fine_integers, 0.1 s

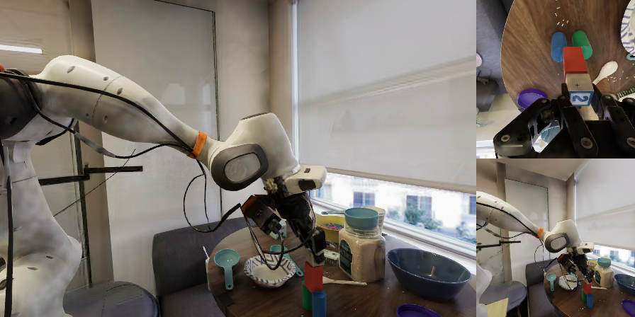R 552 -171 143, 40 -9 -91, 21 98 0, 31. Camera 172 -563 407, 43 90 -8, 90 -43 -2
55179,-17127,14323,2895,27020,-607,3084

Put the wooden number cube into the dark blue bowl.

55729,-17389,16090,2688,26972,-569,2
